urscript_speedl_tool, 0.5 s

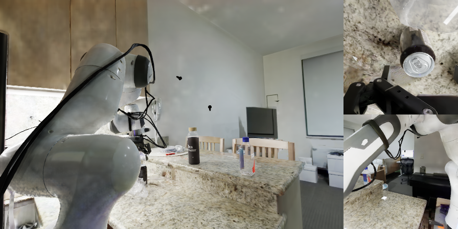R -204 239 1031, 8 97 24, -97 2 23, 88. Camera 569, 0 -3 100, 100 4 0

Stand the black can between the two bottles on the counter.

speedl(in_tool([-0.001, 0.001, 0.070, 0.00, 0.00, 0.00]), a=5)
rq_move(0)
